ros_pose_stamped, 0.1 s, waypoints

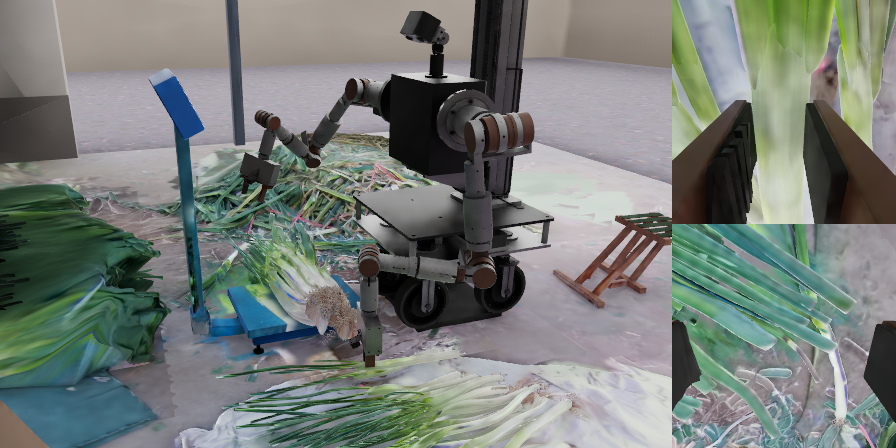R 464 -457 357, 31 -2 -95, 62 -76 22, 72. L 332 388 111, -2 -1 -100, -21 -98 1, 19. Camera 891 1684 1024, -32 -88 -34, -94 34 0
right_pose: {position: {x: 0.4645, y: -0.4570, z: 0.3569}, orientation: {x: 0.926, y: 0.342, z: 0.145, w: 0.065}}
right_gripper: {position: 0.0720}
left_pose: {position: {x: 0.3321, y: 0.3884, z: 0.1112}, orientation: {x: 0.994, y: -0.105, z: -0.011, w: 0.005}}
left_gripper: {position: 0.0194}

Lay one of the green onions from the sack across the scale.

right_pose: {position: {x: 0.4647, y: -0.4572, z: 0.3569}, orientation: {x: 0.926, y: 0.341, z: 0.145, w: 0.065}}
left_pose: {position: {x: 0.3572, y: 0.3905, z: 0.1765}, orientation: {x: 0.974, y: -0.228, z: -0.002, w: 0.002}}
left_gripper: {position: 0.0000}
